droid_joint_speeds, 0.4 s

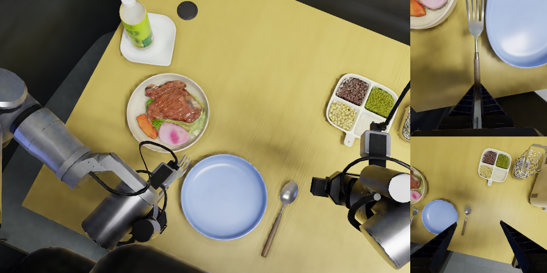R joints -63 -83 48 -127 -81 78 -43, 359 -241 233, 29 8 -95, 26 -97 0, 102. L joints -63 49 -89 -138 48 83 -5, 156 114 59, 5 -2 -100, -23 -97 0, 13. Camera 183 -20 1008, 20 8 -98, 39 -92 0

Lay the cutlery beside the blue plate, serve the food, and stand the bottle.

[0.00, 0.00, 0.00, 0.00, 0.00, 0.00, 0.00, 0.00, 0.18, -0.09, -0.03, 0.33, -0.16, -0.14, 0.19, 1.00]
